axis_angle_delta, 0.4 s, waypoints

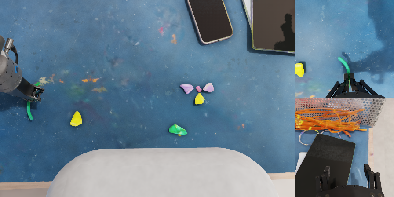R 474 -324 112, 79 23 -57, 27 -96 -1, 72. L 252 297 25, -9 2 -100, 24 97 0, 4. Camera 125 10 858, 15 5 -99, 2 -100 -4

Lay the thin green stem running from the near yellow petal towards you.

left position: 0.1 -0.7 1.9; rotation: -0.29 -0.77 -0.57 0.8; gripper: 0.0
